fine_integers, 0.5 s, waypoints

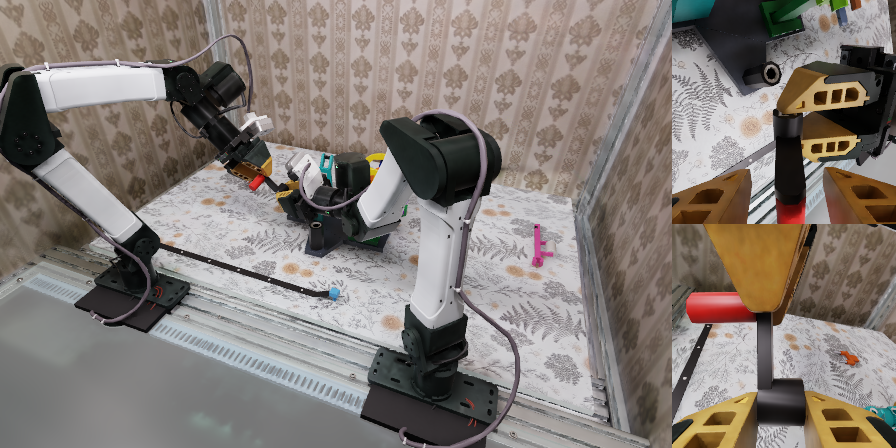R 224 73 169, 18 98 -13, 95 -14 28, 22. L 210 117 210, 14 -64 -75, -28 -75 59, 40. Camera -405 -304 598, 76 31 -58, 38 -92 0
22419,7286,16888,-13057,-14471,-14611,2213,21032,11731,21015,24282,-2859,2966,3968

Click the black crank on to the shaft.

22488,7261,16882,-13127,-14454,-14595,0,21128,10813,19955,24219,-2846,3017,4010
